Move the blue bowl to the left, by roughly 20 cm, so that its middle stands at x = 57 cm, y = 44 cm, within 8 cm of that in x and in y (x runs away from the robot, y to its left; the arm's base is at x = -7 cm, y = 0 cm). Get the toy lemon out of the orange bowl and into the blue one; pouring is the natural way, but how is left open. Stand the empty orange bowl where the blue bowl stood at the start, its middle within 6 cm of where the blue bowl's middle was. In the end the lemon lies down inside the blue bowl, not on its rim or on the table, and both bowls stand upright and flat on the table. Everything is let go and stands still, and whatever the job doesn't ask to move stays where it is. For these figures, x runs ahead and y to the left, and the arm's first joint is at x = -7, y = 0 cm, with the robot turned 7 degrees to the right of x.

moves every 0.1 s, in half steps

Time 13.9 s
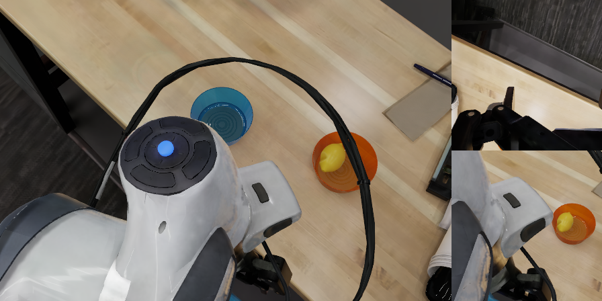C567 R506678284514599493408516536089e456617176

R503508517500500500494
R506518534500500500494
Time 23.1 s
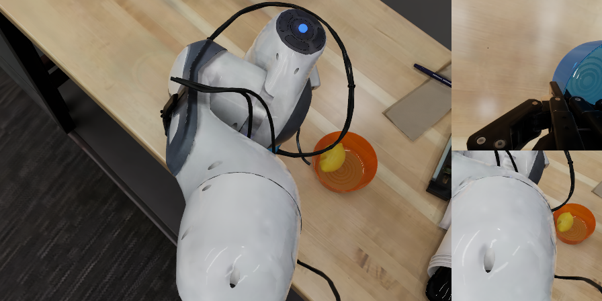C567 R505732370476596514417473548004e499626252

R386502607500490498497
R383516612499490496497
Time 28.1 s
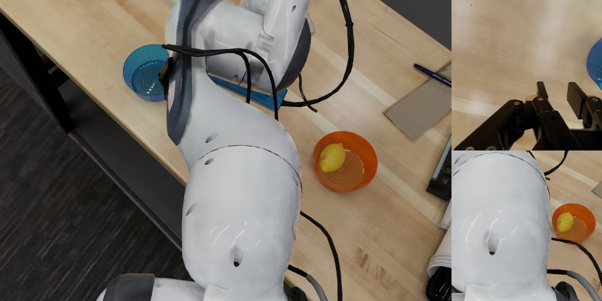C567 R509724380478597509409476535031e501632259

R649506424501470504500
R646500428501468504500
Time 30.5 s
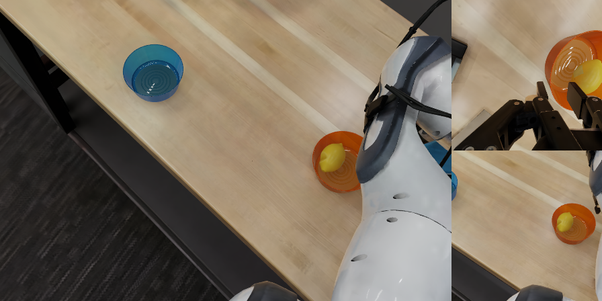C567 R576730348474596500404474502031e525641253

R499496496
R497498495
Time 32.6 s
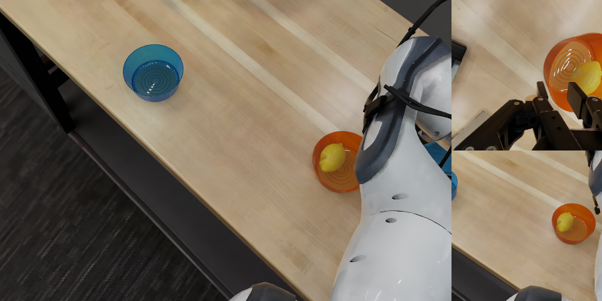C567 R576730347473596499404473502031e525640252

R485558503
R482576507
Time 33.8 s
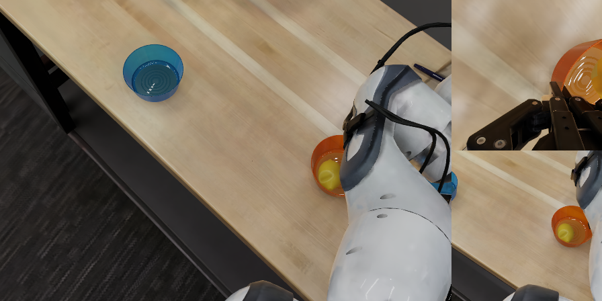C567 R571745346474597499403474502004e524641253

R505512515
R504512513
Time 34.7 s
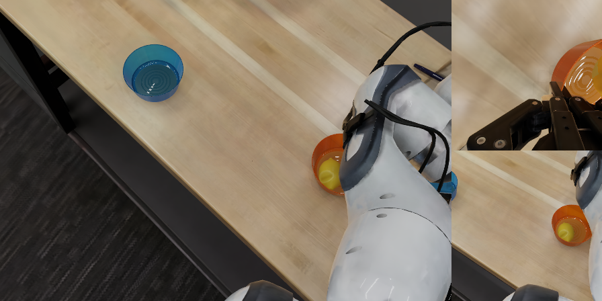C567 R571745347475597500403475502004e524641253

R500438508
R499428508
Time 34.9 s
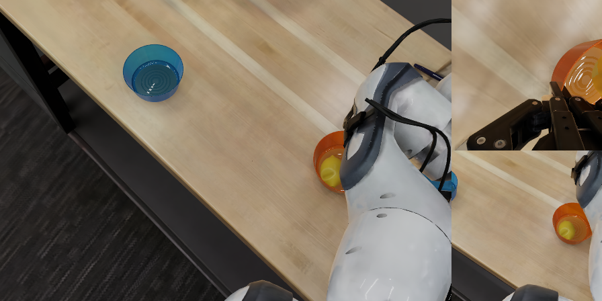C567 R572743348476597502403476502004e524640253

R496422501
R491436494
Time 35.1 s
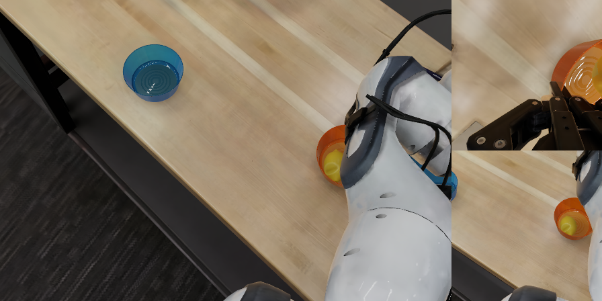C567 R573739349477597503403477501004e523639252

R487454492495500505497
R485468491495500507497
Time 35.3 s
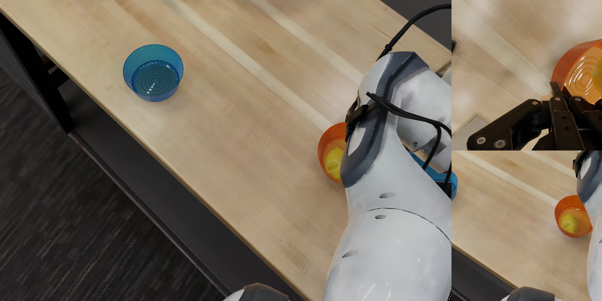C567 R573737349477597503403477501004e523639252

R485476491495500507497
R487478492495502507497
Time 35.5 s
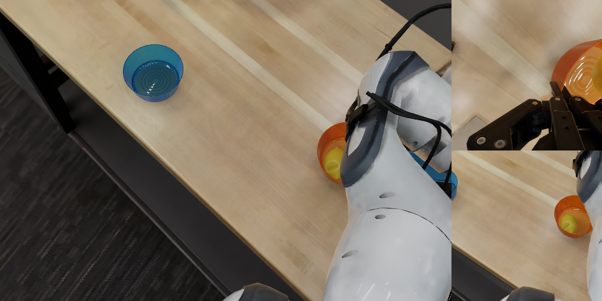C567 R573737349476597502403476501004e523639252

R489478492495502505497
R491480494497502506497
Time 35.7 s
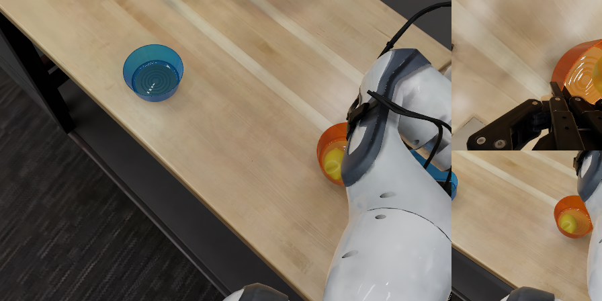C567 R572736348475597501403475501004e523639252

R493486497
R494492497
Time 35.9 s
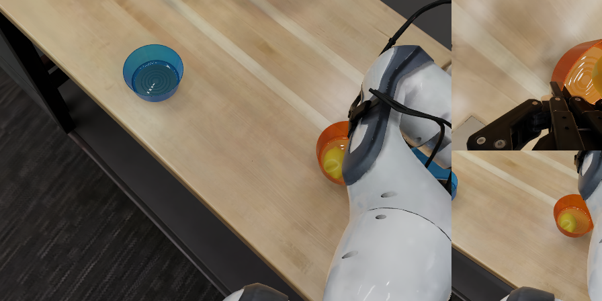C567 R572734348474597501403474501004e523639252

R496496497
hold
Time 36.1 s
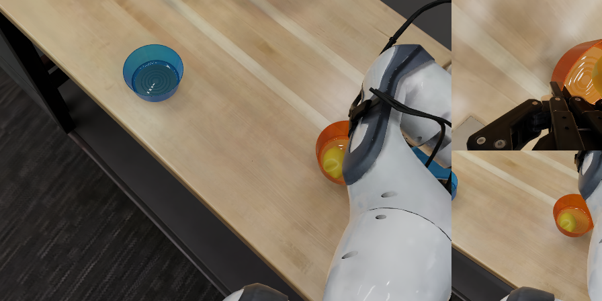C567 R571734348474597501403474501004e523639252

hold
hold
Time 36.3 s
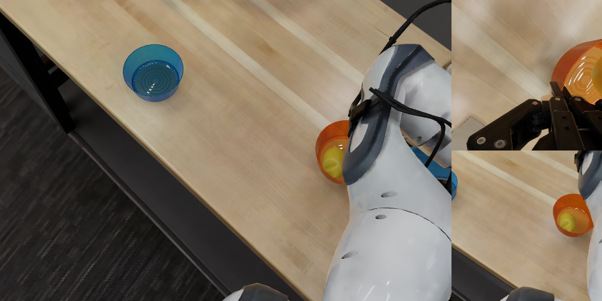C567 R571734348474597501403474502004e523639252

hold
hold
R484498509
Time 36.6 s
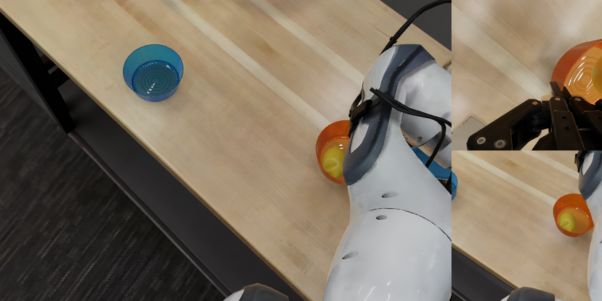C567 R571734348474597501404474502004e523639252

R467494522500500498497
R437488545499500494497
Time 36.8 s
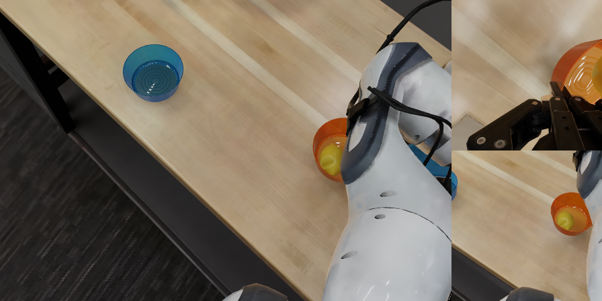C567 R569733350473596501404473502004e522639252

R413482563500500490497
R389474583500500480496
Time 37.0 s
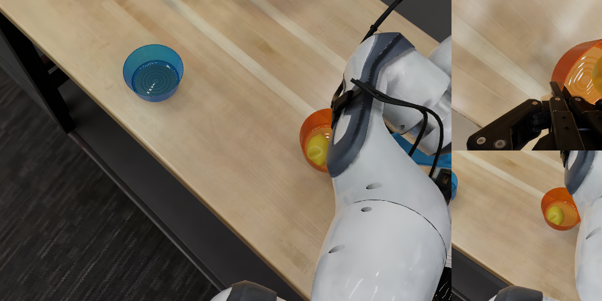C567 R562731355473596501404473503004e520638253

R374468596499498471496
R371464604500498457496
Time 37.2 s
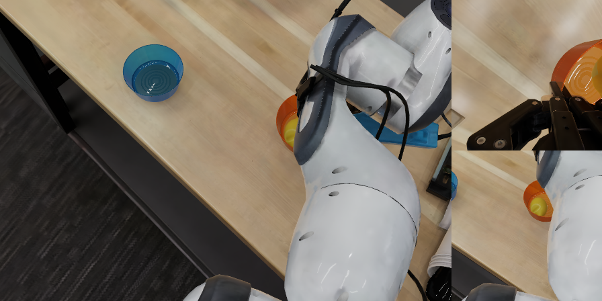C567 R551728362478598500402478503004e515637256

R370464606499496449496
R374466609501494443496
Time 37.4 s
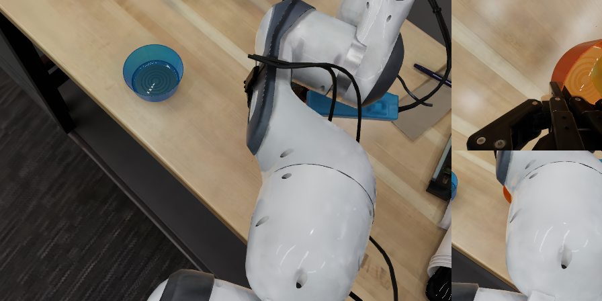C567 R540725370489599499401489502004e509636259

R379468612503490442496
R388468619505484440496
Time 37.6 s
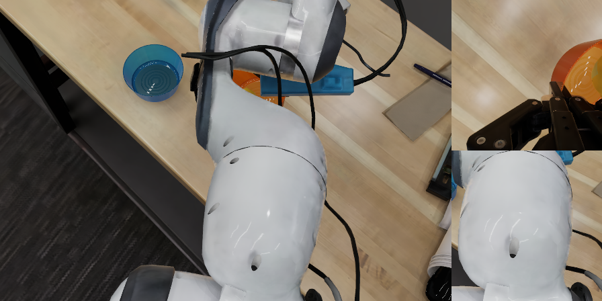C567 R528722377503600499400503499004e502635262

R392468628508478438496
R393472635510472435496
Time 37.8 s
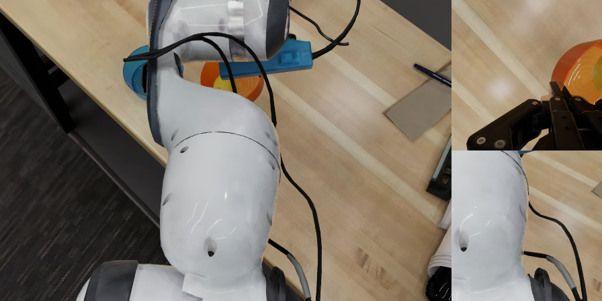C567 R518718385517598502402518493004e495637265

R391478636509468432496
R395480625511464429496
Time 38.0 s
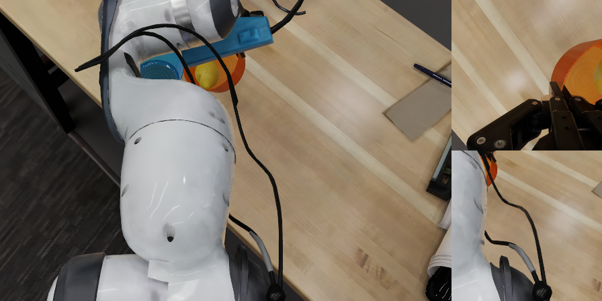C567 R509715393532594506407533486004e488640269

R401480616514464427496
R420482589518466428496
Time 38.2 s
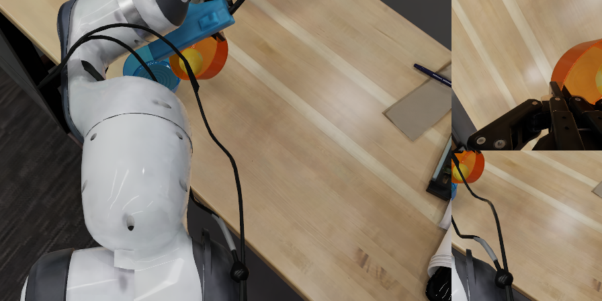C567 R500714400547587513415549479004e480644272

R434480567521468431496
R451484544522472435496
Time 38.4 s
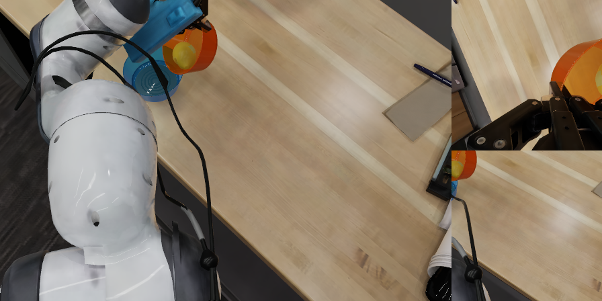C567 R495712404560577520426563477004e474645273

R460488529524476439496
R465496512523482445496
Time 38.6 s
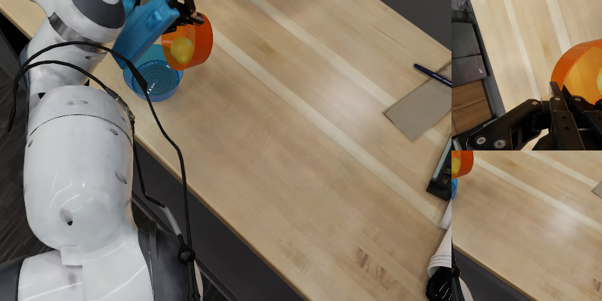C567 R492711405570566526437575478004e470645272

R464498499520484449496
R461494493519488451496
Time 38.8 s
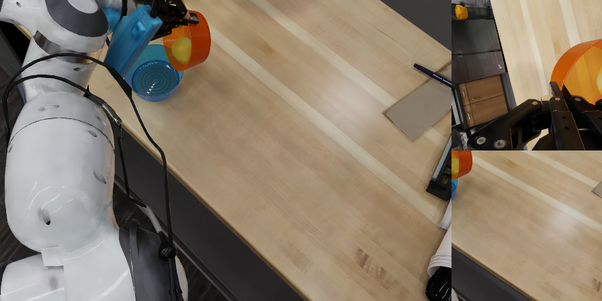C567 R490711405577556531447583480004e466645272

R457488488519490451496
R454484483520492449497
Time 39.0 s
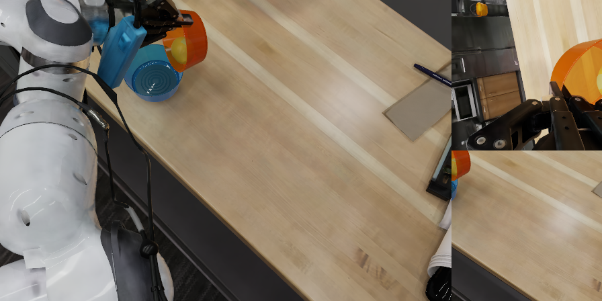C567 R488710404582546534457589484004e463645271

R452482483520494449496
R448486484520494449496
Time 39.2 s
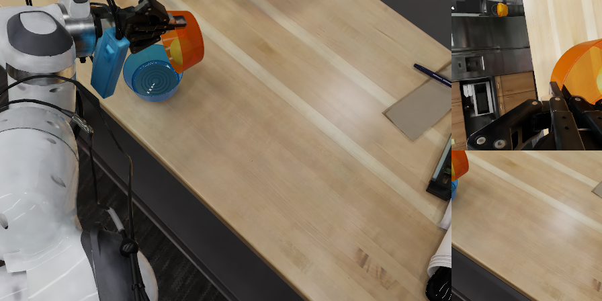C567 R485708402587535536467594488004e459645270

R448490486520494449497
R455496492517494454497
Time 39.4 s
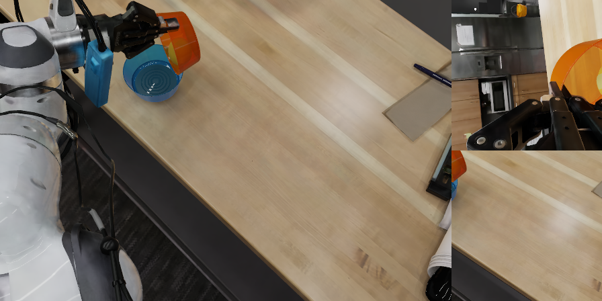C567 R482708401590524537478597493004e455647270

R460498497513492462497
R471500505509492473497
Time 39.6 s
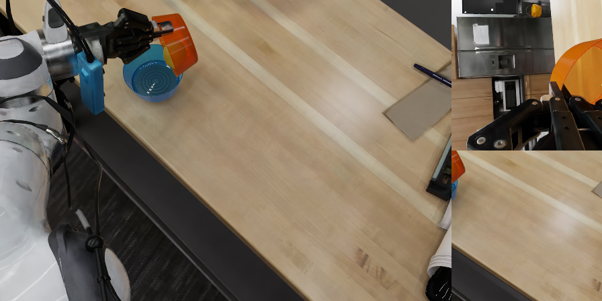C567 R480708400591516538485599496004e452649270

R480498508506492481497
R484496509503494486497
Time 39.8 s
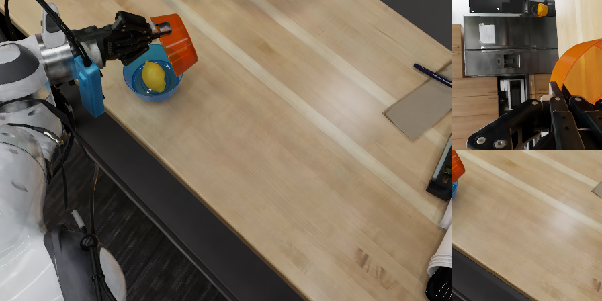C567 R480708399592513538487599497004e452649270

R486494510502494490497
R482496509502494490497
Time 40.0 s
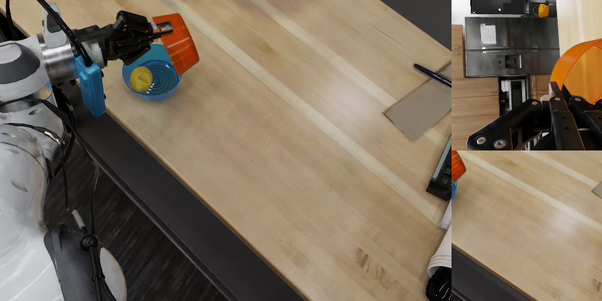C567 R480708400592512538488599497004e451650270

R480498510502494490497
R480500508500494492497
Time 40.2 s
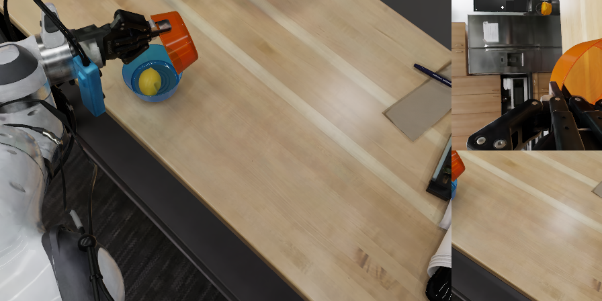C567 R479707400591510539490599497004e451650270

R487504506499496494497
R493502505
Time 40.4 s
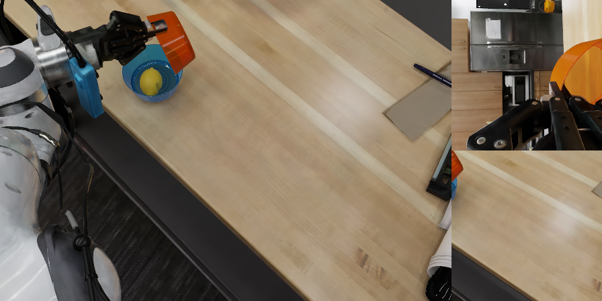C567 R477708400591509540492600497004e450650270

hold
R504498503
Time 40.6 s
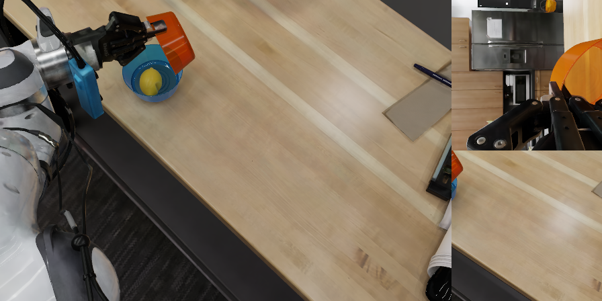C567 R477708400591508541493600497004e450651270

R504496503
hold
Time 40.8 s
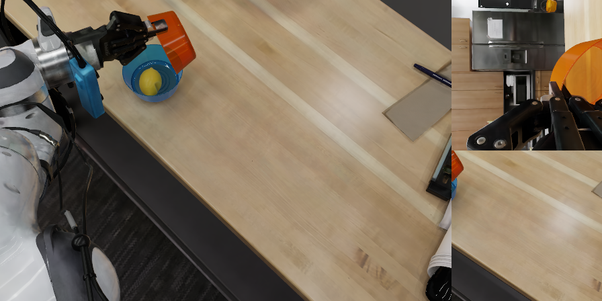C567 R478708400591508541493600497004e450651270

hold
hold
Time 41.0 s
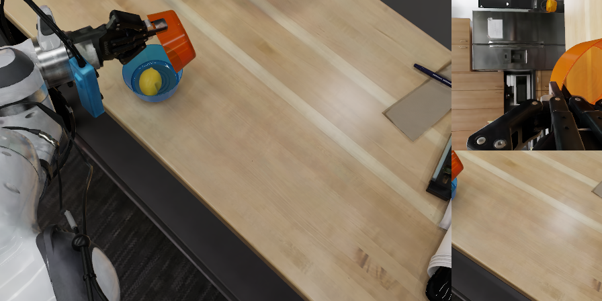C567 R477707401591508541493600497004e450651270

hold
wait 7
R500502500498502512497
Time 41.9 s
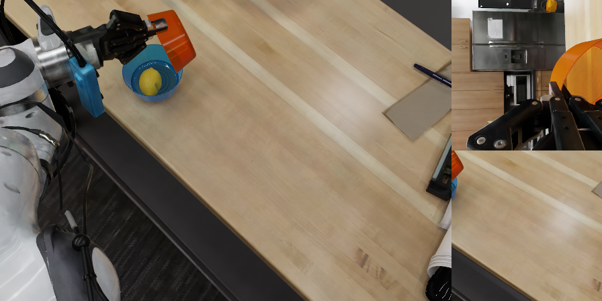C567 R478707401591508540492600497004e450651270

R500500500494502519497
R505502495489504539497
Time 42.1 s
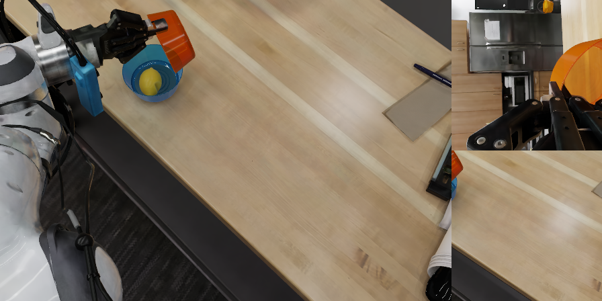C567 R478708401591512539489599497004e451650270

R510500492482504554497
R519504485476504573497
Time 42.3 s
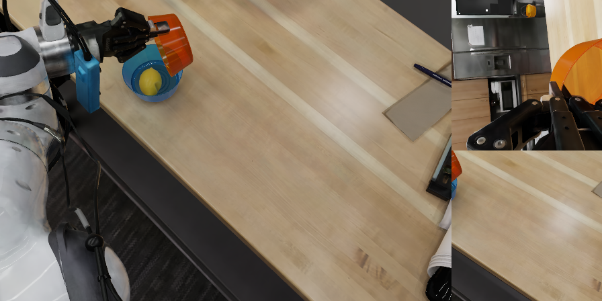C567 R479709400590524536476597494004e454648270

R527504477474504583497
R539508467473504591497
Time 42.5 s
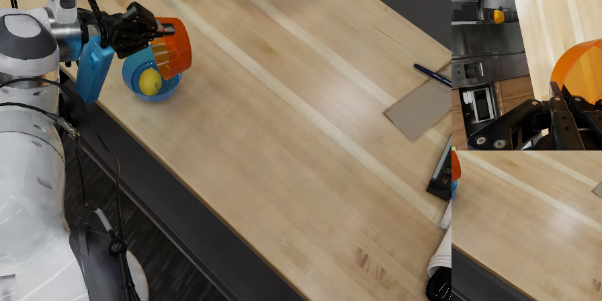C567 R481710399584545531456589489004e459644269

R547512458474502593497
R555522445474502593497
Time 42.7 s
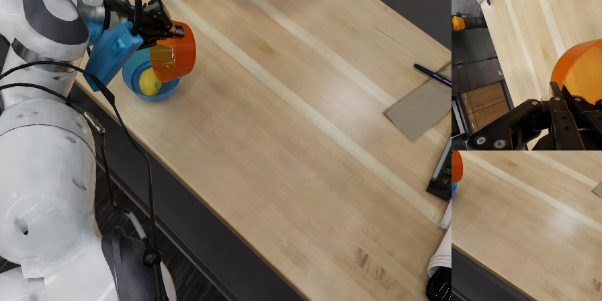C567 R486711398572565525436576485004e467640268

R559530436477502591497
R565540425477502589497
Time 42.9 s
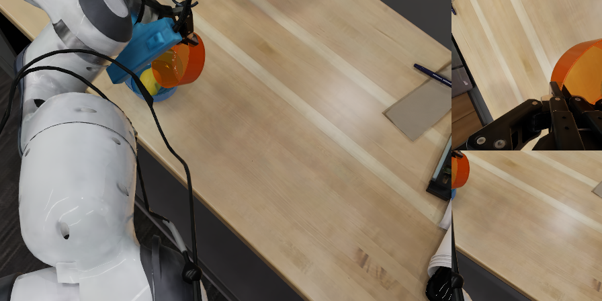C567 R492713394555582518420558483004e475636266

R568548421477502589497
R575554416479504590497
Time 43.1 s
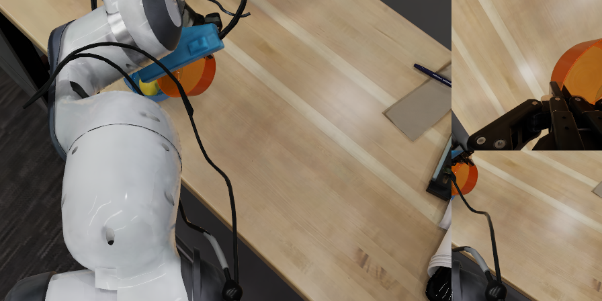C567 R498717389535593511409536481004e483634264

R579556417481504588497
R578568421481506588497
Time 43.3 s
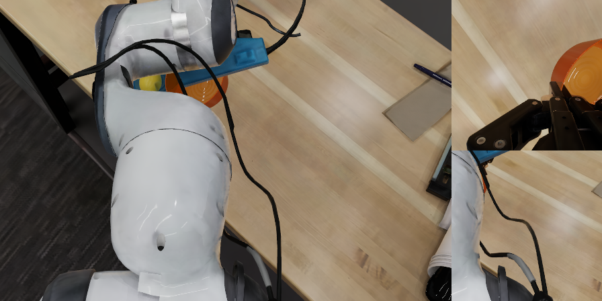C567 R506722383513599505403513482004e491633263

R575578425482506586497
R550600440483504568497
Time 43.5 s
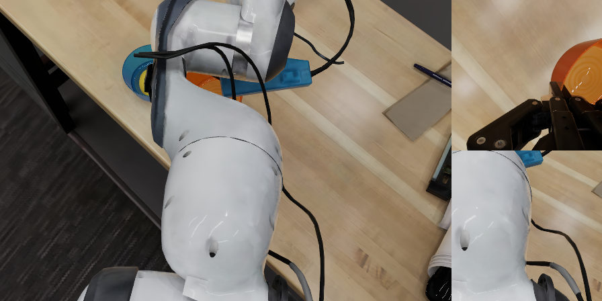C567 R513727377491600500402491484004e498634262

R529620463488502553496
R500610488494500531496
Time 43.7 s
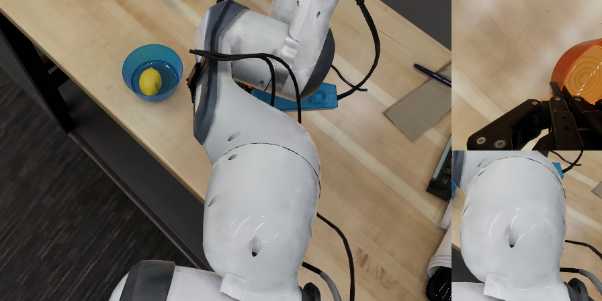C567 R517736373479598496403479486004e504638263

R483594503497500518496
R479560512500500508496
